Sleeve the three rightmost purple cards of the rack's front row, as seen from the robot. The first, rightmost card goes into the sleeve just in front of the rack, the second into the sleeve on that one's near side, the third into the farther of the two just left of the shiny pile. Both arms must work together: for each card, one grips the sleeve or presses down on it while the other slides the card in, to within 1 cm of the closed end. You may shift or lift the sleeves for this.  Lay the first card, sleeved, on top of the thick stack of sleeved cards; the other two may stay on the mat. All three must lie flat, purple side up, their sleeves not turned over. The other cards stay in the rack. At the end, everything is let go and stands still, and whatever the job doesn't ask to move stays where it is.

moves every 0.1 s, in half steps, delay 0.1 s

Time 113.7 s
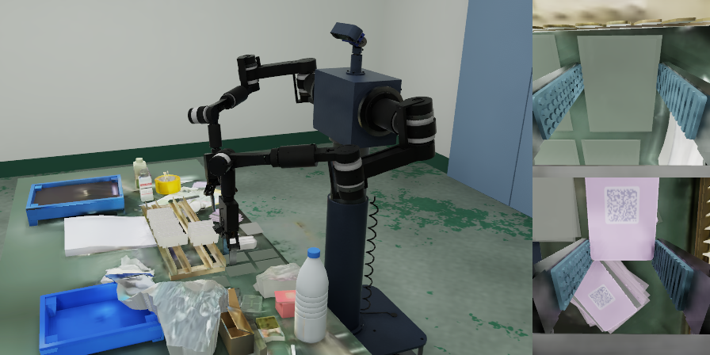C520 R460699708508597478406500465053 L471716644500600500466500594062

L512460507500496500500
L515458505499492502500
L511470506499480502500
L505482504497468501500
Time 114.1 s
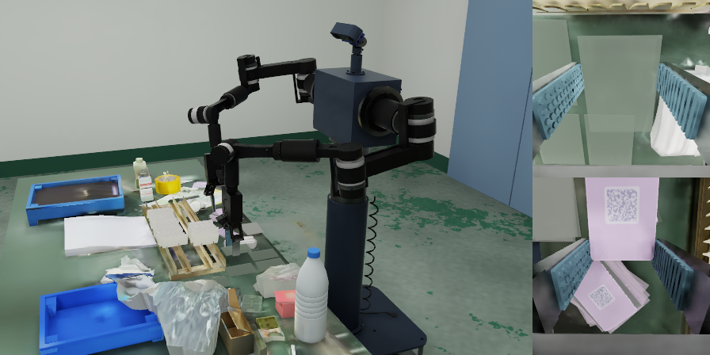C520 R460699708508597478406500465053 L473709646499600499463500593062

L503486514497450501500
L505484521497434501500
L508482520497428501500
L507482522497422503500
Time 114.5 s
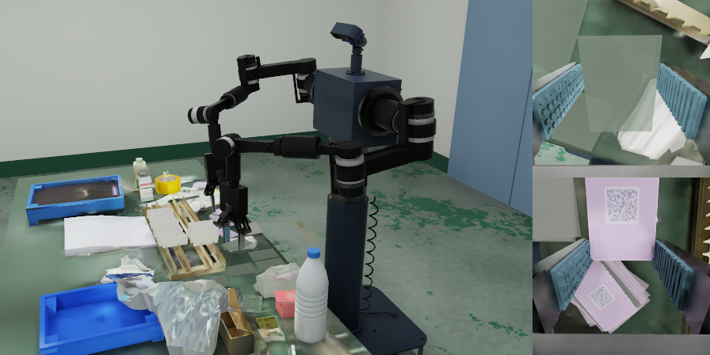C520 R460699708508597478406500465053 L475705648499600497424501565062

L505482521495420502500
L507480522496422501500
R504500489 L507482522497428501500
R508498477 L506486519497436501500
